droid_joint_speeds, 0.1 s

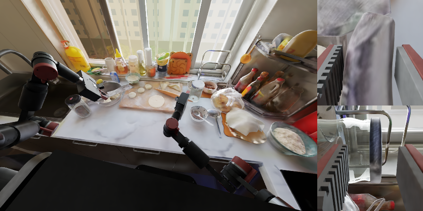R joints 138 -116 -141 -48 -64 70 -7, 632 -57 144, 96 -27 -1, 1 -1 100, 25. L joints -122 -51 105 -126 -57 111 5, 484 425 176, 35 -20 -92, -72 -68 -13, 27. Torso joints 520. Base. Head 12 50. Camera 109 13 625, 63 14 -76, 21 -98 -1

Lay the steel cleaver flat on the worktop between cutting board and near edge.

[0.00, 0.00, 0.00, 0.00, 0.00, 0.00, 0.00, 0.66, 0.22, -0.17, 0.48, -0.30, 0.18, -0.20, 0.54, 1.00, 0.000, 0.000, 0.000, 0.00, 0.00, 0.00]
